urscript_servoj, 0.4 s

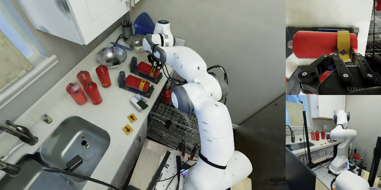R joints 48 41 -9 -65 11 106 -137, 520 -541 112, 5 6 -100, -100 7 -5, 30. Camera 249 197 878, 25 -50 -83, -89 -45 0
servoj([0.8387, 0.7175, -0.1535, -1.1340, 0.1837, 1.8529, -2.3826])
rq_move(169)

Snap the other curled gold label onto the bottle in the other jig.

servoj([0.8399, 0.6986, -0.1475, -1.1812, 0.1897, 1.9029, -2.3886])
rq_move(254)
